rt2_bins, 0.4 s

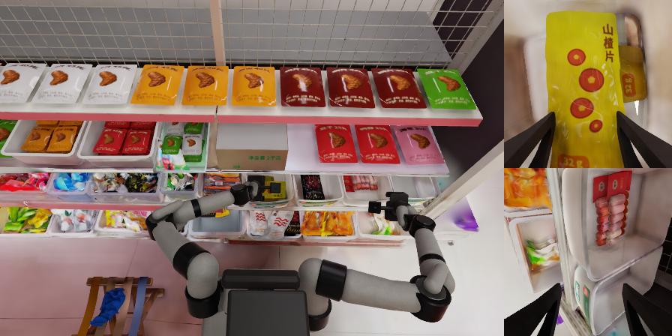R 383 -508 414, 62 0 -79, 79 0 62, 59. L 474 -11 332, 40 -33 -86, -91 1 -42, 59. Camera -156 21 1486, 54 1 -84, 3 -100 1

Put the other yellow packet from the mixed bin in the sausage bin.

0 128 128 128 128 128 128 84 133 127 106 112 168 129 106
